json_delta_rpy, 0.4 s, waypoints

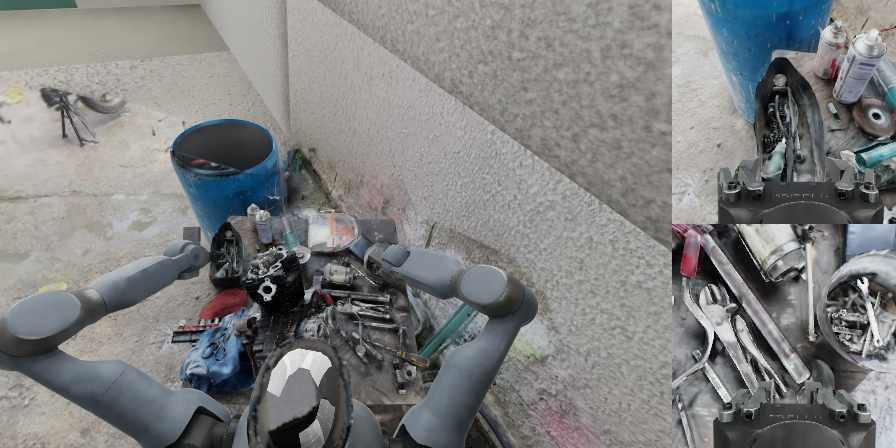R 557 -198 122, 20 -1 -98, 79 -59 17, 34. L 571 428 222, 57 10 -82, 18 -98 1, 74. Camera -77 -37 1197, 66 3 -75, 9 -100 3

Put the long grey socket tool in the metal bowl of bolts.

{"right": {"position": {"x": -121.6, "y": 7.2, "z": -3.8}, "rotation": {"roll": 0.2, "pitch": 7.6, "yaw": -3.2}, "grip": 0.41}, "left": {"position": {"x": 0.2, "y": 0.0, "z": 0.1}, "rotation": {"roll": -0.1, "pitch": -0.1, "yaw": 0.0}, "grip": 0.73}}
